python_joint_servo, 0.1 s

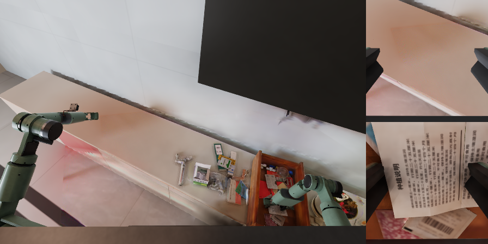R joints 90 -90 -63 -74 12 77 -6, 362 -489 29, 0 1 -100, -17 -99 -1, 66. L joints 71 93 -90 -109 5 80 -17, 670 439 391, 72 -2 -69, 0 -100 2, 75. Torso joints 506. Base. Camera 103 0 1000, 66 -1 -75, -1 -100 1
right.servo_j([1.567, -1.565, -1.100, -1.293, 0.201, 1.341, -0.105])
right.gripper.move(0.066)
left.servo_j([1.238, 1.630, -1.572, -1.898, 0.085, 1.399, -0.304])
left.gripper.move(0.075)
torso.move(0.506)
base.move(0.000, 0.000, 0.000)

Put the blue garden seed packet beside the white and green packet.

right.servo_j([1.563, -1.556, -1.094, -1.293, 0.222, 1.345, -0.114])
right.gripper.move(0.055)
